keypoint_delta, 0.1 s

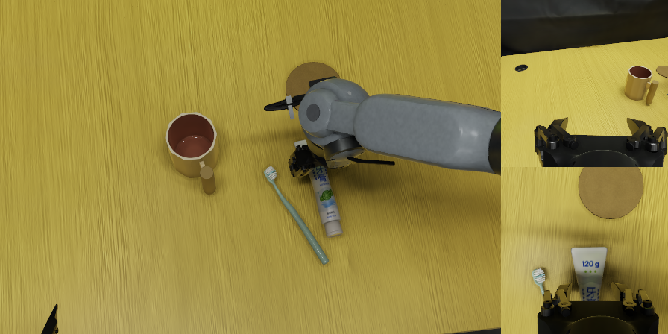R 116 1325 403, -1 100 5, 97 0 23, 62. L -306 1115 151, 14 56 81, 99 -2 -15, 89. Camera 1345, 0 96 29, 100 0 0

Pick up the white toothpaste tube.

R498501502540500507460500488 L500500499501503500501502500
